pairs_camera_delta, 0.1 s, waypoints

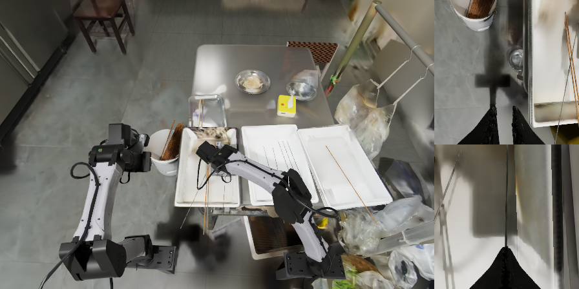R 38 106 984, 14 17 97, 99 -1 -14, 2. L -255 71 834, 16 17 97, 99 -2 -16, 18. Camera 951, 0 -55 -84

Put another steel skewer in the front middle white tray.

R: position x=+21 y=-36 z=-26 rotation rx=+5.2 ry=-4.5 rz=+4.0 grip=-2 | L: position x=+0 y=+0 z=+0 rotation rx=+0.3 ry=-0.2 rz=-0.2 grip=-1
